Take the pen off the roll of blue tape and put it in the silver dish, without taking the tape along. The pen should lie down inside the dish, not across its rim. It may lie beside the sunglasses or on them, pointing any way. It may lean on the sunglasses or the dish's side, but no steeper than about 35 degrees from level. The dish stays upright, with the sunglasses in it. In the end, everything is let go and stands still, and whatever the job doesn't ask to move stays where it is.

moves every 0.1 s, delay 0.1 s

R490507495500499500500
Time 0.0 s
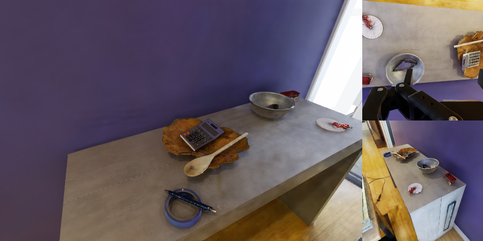C532 R633491382475597495416476451087e704435280

R481513490501498499500
R470520484501497499500
R463524482501497499500
R464523483
R464523484501498500500
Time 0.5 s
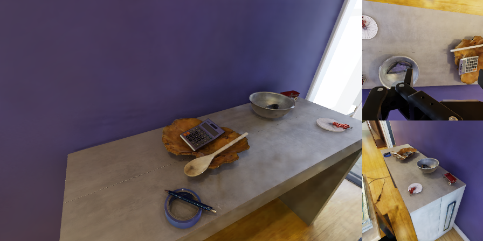C532 R625497378478597494418478447087e704435280

R464524484501498500500
R465523484501498500500
R463524483501498500500
R462524483501497500500
R464523484501497500500
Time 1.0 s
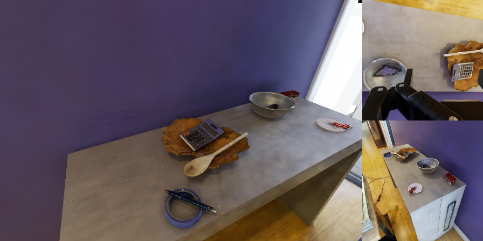C532 R612505371480598494420480443087e702434282

R463523484501497499500
R462524483501497499500
R463523484501497499500
R462524483501497499500
R461524483501497499500
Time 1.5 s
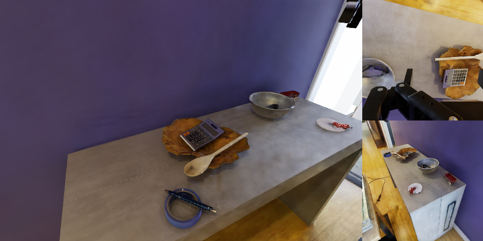C532 R599514364483598494423483438087e697431287

R463523484501497500500
R461523484501496500500
R460523484500496499500
R461522484500496499500
R459522484500496499500
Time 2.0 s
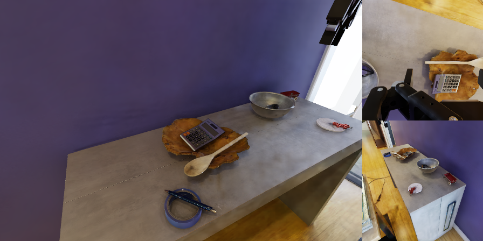C532 R587524357486599495427486433087e691429292

R457521484501496499500
R459520486501496499500
R458521486501496498492
R457522487501495498492
R458521488501495498494
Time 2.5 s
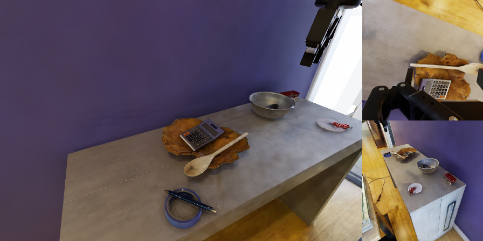C532 R574532350488599495432488428082e682428300

R457522487501495498496
R456522486501496498495
R457521486501496498500
R456522485501496499495
R455523485501495499500
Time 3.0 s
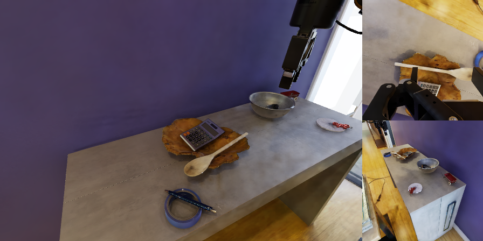C532 R561541344492600496437492423073e670429309

R457522486501496499500
R456523485501496499500
R455523484501496499500
R456522485501496499500
R455523484500496499491
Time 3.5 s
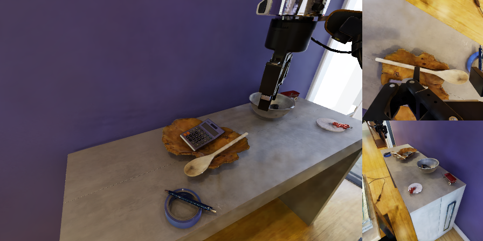C532 R549550337495600498442495419069e658432318

R454524484500496499491
R455523485500497499493
R455525485501497499500
R456526485501497498500
R459525487501497498500
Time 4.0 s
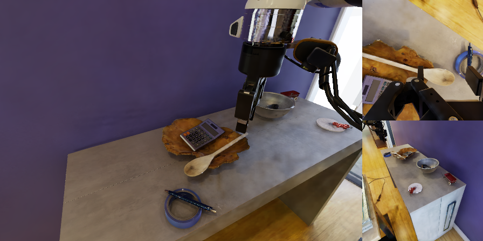C532 R535559330496600498447496415060e644440325

R460527488501498497491
R460528489501498497491
R462527491502498497494
R463529490502498497496
R463531490502498497500
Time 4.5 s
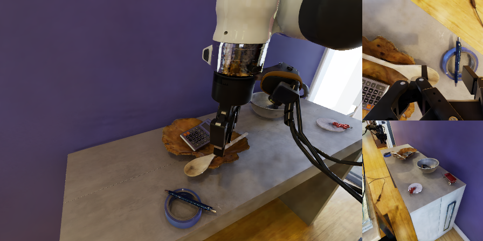C532 R522569323497600498451497413051e631451329

R465530491502499497500
R467530493502499498500
R470528495
R474525497
R478520499
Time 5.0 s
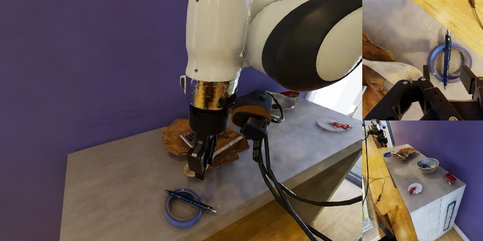C532 R512581318499600498454498411047e620462328

R483513501502501498500
R486510502502501498500
R488508503503501499500
R489507504503501499500
R491507503503501499500
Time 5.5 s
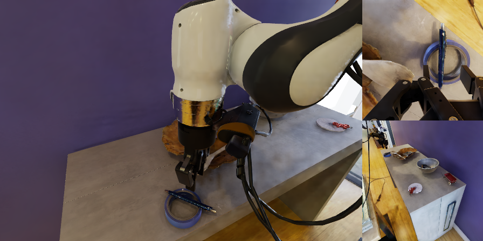C532 R507587316499600498454497411047e615469327

R491507503503501499500
R492506503503501499500
R492506503
R494504504
R495502505
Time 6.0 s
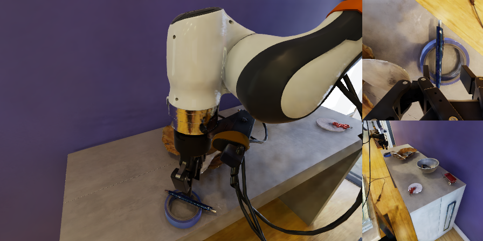C532 R505590315499600498454498411047e613472327

R496500506
R497498506
R498498506
R498498506
R498498504
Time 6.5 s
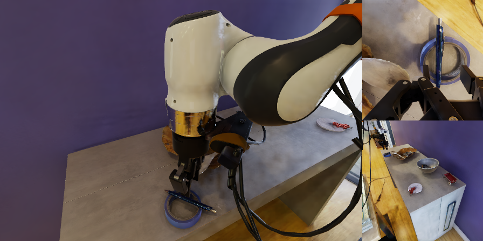C532 R505591315499600499453499411047e613474326

R498499503
hold
hold
hold
hold
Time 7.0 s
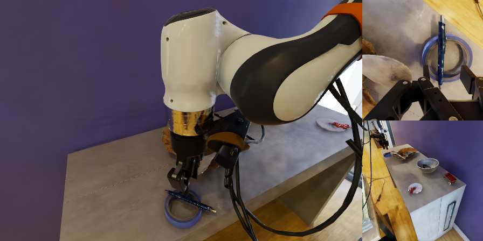C532 R504590316500600500453500412047e612474326

hold
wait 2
R498510499499500500484
R495520499499500500484
R495519499499500500487
R494523499
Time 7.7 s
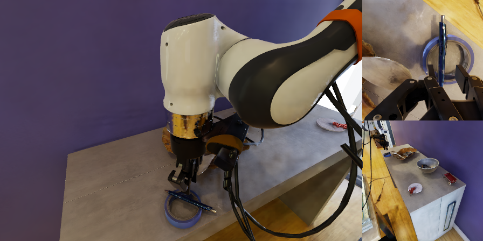C532 R504593316501600500453500412032e611476326

R494522499
R493521499
R493517499500499502500
R492514499500499503500
R492512500500499503500
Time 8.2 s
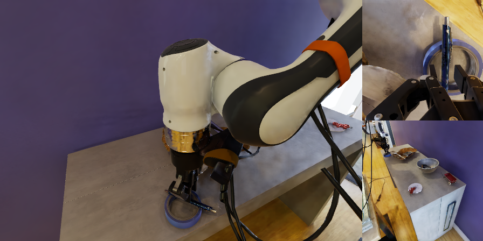C532 R504600316503600500453501412030e609481325

R493511500500499503500
R493511500499499503500
R494509499499499503500
R494509499499499503500
R494508499499499503500
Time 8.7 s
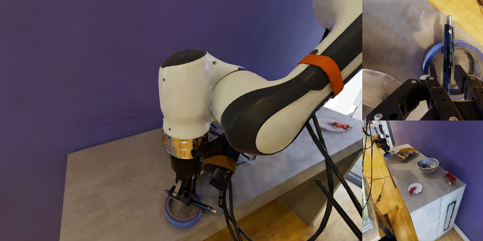C532 R504604317503600500453502412030e608483325

R494506499500499503500
R493504499500499503500
R493503499500499503500
R494502499499499503500
R494501500499499503500
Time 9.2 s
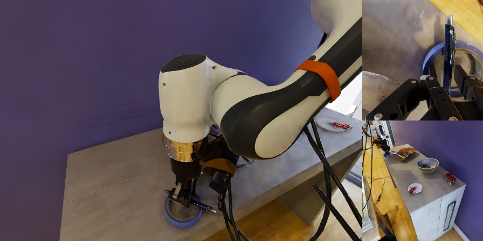C532 R504605317503600501453502412030e608484325

R495501500
R496502500
R498502499
R500501499499499500469
R501501500500499500469
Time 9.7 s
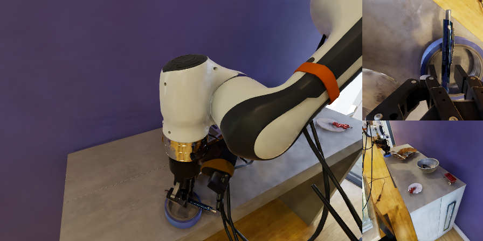C532 R502605317500600500453500412029e608485325

R501501499500499500472
R501500500500500500482
R501500500500500500489
R501500500500500500489
R501500500500500500489
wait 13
R501490499
R501480499
R502463500
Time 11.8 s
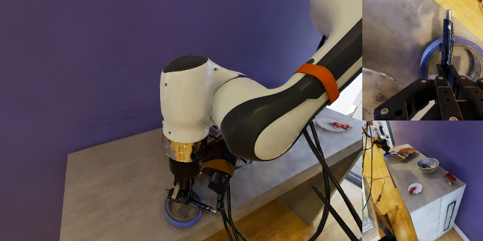C532 R502605317500600500454500411011e608484325

R502448500
R506434504500498499490
R513426508500496498490
R523427517500494497490
R531431524500492496490
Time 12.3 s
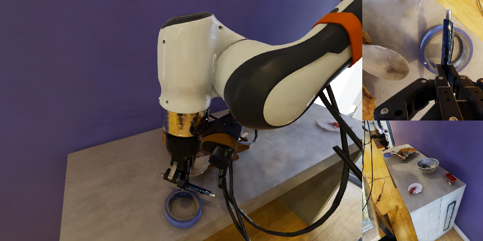C532 R501588318497600501456500410011e612475325

R538447529500491496490
R541460531500491497490
R540472528499491497490
R540481528499490497490
R538485528499490498490
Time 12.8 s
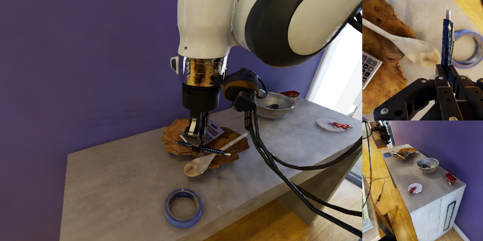C532 R511573331499600503465502406011e622460329

R534488527500490500490
R533490527500489501490
R533490528500488501490
R531490526500489501490
R531490527500488501490
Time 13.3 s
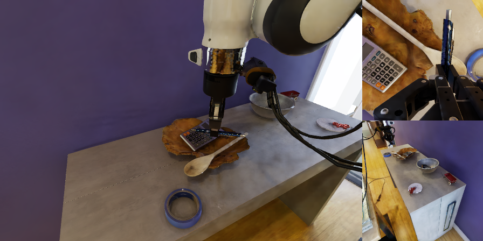C532 R524572344500600504477504403011e630453333

R531490528500488501490
R529490526500488501490
R529490527500487501490
R529490527500487501490
R527489526500487501490
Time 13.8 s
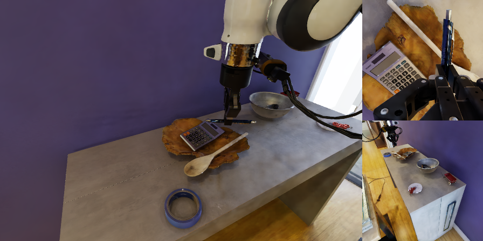C532 R536572358500600505491505401011e637448336

R527489527500487501490
R527490528500486501490
R525490526501487501490
R525490527501487502490
R525490527501486502490
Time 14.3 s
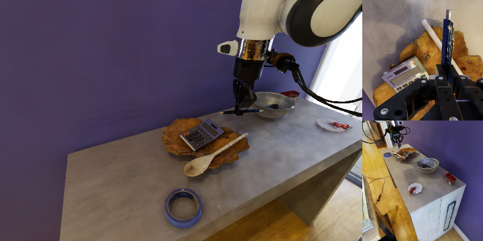C532 R548572371499600506506506400011e644444338

R524490527501486502490
R524490528501486501490
R524490529501486501490
R522491527501487501490
R522491528501487502490
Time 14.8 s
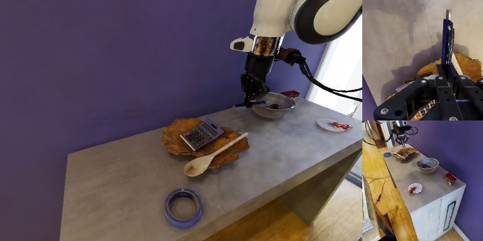C532 R559572384498600507522507403011e650441339

R522491530501486502490
R521491529501487502490
R522491530501487501490
R522491531501487501490
R520491530501487501490
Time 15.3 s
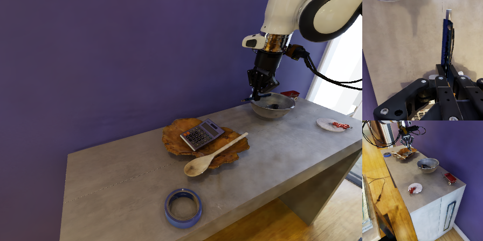C532 R571572397497600508536508407011e656440341

R520492531501488502490
R520492532501488502490
R519493531501488502490
R520494532501488501490
R520496534501489501490
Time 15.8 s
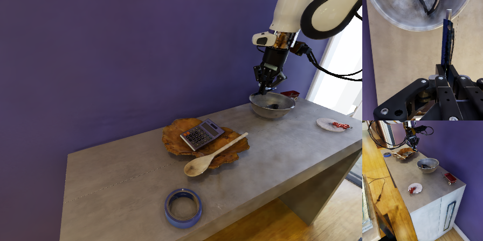C532 R582572409495600508548509413011e660439344

R518497533501490502490
R518500534501490502490
R518504535501490502490
R516507534501490502490
R513510533500491502490
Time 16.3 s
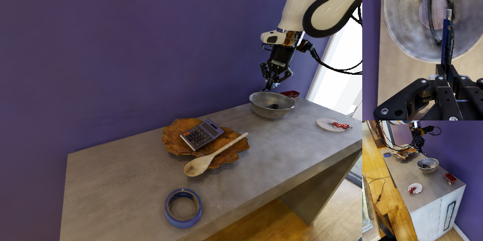C532 R595573422495599509557510419011e664440347

R509511531500492502490
R504510529500493502490
R499508527500494502490
R494504521500495502490
R492504519501496502490
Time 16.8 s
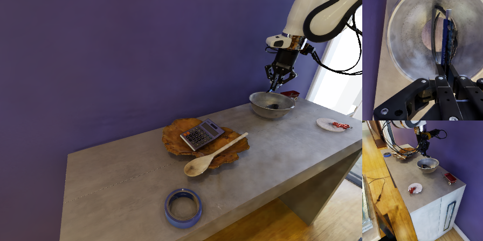C532 R603578430494599509563510423011e667442352

R492503518501497502490
R492503517
R493503518
R493503518
R493503518
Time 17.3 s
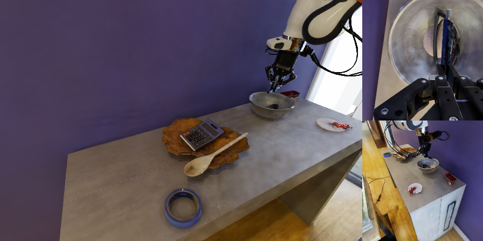C532 R605580432493599509564511424011e667444354

R493503518
R491502516
R490500514
R489499512
R488498511
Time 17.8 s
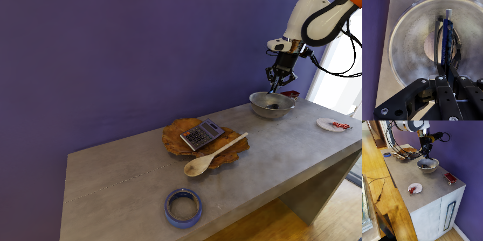C532 R607581434493599508564511424011e667445356

R488497511
R489497511
R489498509
R492499505
R496500502
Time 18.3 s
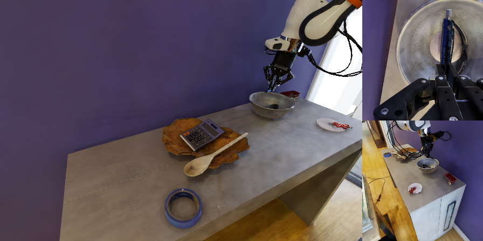C532 R604581437492599510565513425011e667446357

hold
hold
R502499498
R502499498
R502499498
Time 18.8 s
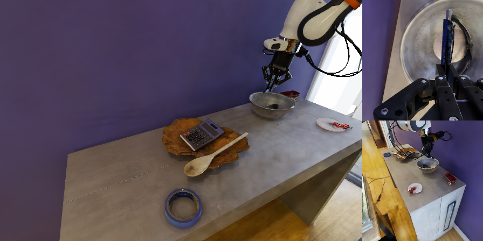C532 R603581438491599510565513425011e667446358

R501499498
R501499499
hold
hold
hold
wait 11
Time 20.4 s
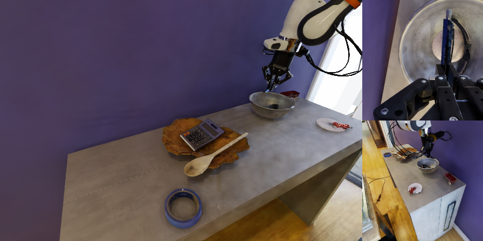C532 R604581437492599509565512425011e667447358

R499509499
R498518499501500501490
R497531500503500503490
R496540501504501504490
R495536502503502504490
R494534503503502504490
R493529505503502504490
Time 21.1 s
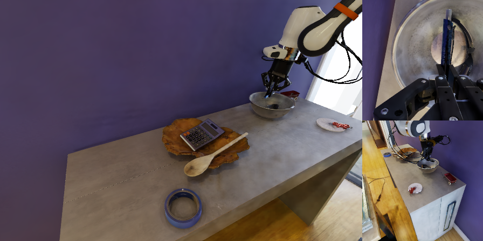C532 R604589436491599511566514426011e666450361

R492526507504502504490
R493521507503502504490
R493519507502502503490
R493517507502502503490
R493516508502502503490
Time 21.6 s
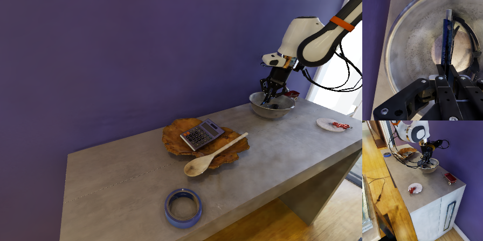C532 R603596436490599512566516426011e664453364

R493516508502502503490
R493514508502502503490
R493515508502502502490
R493515508502502502490
R493513508502501502490
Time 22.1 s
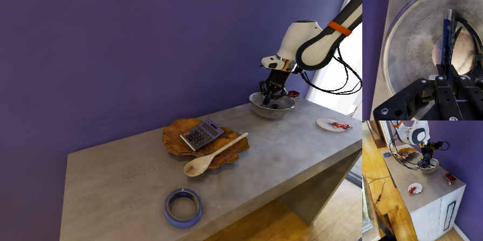C532 R603599437490599513566516426011e663455366

R493511507502501503490
R494509507502502503490
R495508507502502503490
R495508507501502502490
R495507506501502502490
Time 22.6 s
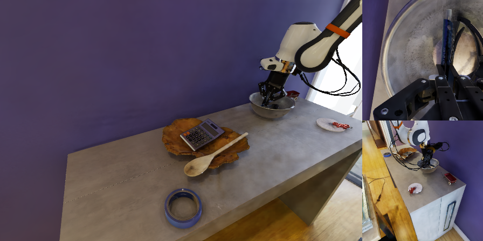C532 R602600437489599513566517426011e662456367

R495507505
R496505504
R498503502
hold
hold
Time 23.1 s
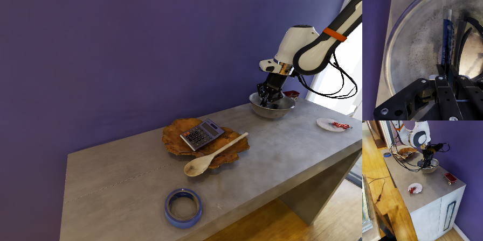C532 R601602439488598514564518425011e661458368

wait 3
R501499499
R501499499
R501499499
R501499499
R501499499
R501499499
R501499499
R501499499
R501499499
R501499499
R501499499
R501499499
R501499499500500500514
R501499499500500500513
R501499498500500500513
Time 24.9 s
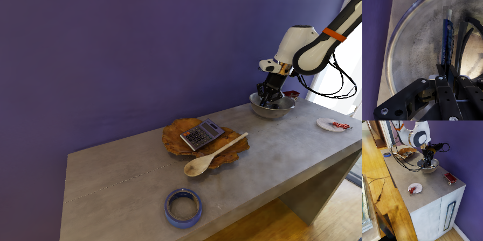C532 R601602439488598514564519425015e661458368

R501500498
R501500498
R501500498
hold
hold
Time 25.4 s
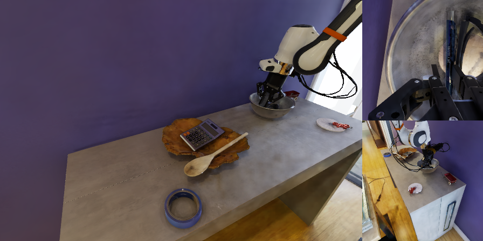C532 R601602439488598514564519425024e662458368

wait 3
R501492499
R502484498
R504470496
R506458494
R509447488499500500512
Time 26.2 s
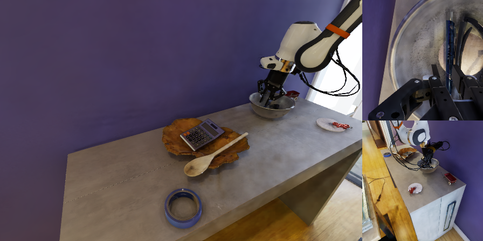C532 R601598439488598515564520426024e663455365

R511439484498500500512
R515436478498499500535
R518436474498498500526
R520441471498498499540
R521446469498498499540
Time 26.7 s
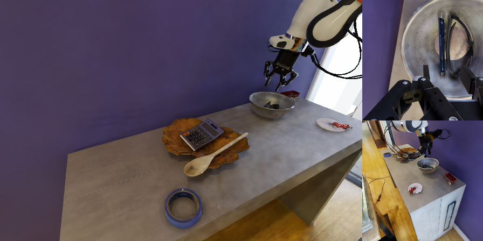C532 R604576435487598516563520425051e669442353

R515464476498498499531
R510479484499498499521
R505492491499498500511
R501499495
R499501498498498501500
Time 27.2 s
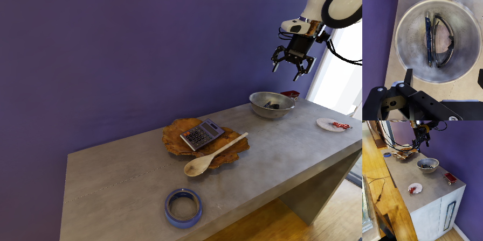C532 R609565428489598516563519425087e672435340

R497500500498498502500
R496499501
R497499501
R497500501
R498500501
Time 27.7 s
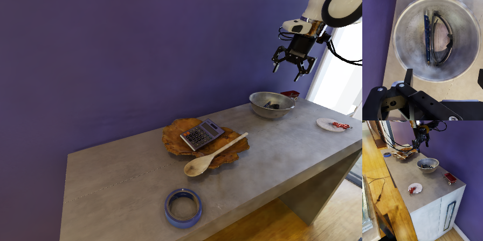C532 R609565428487598515564519426087e672434340

R498500502
R498500502
R498500502
R498501502
R499501501
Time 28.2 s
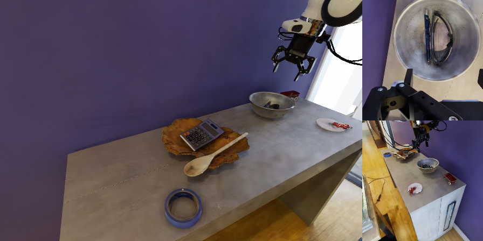C532 R609565428487598514564519426087e672434340

hold
hold
hold
hold
hold
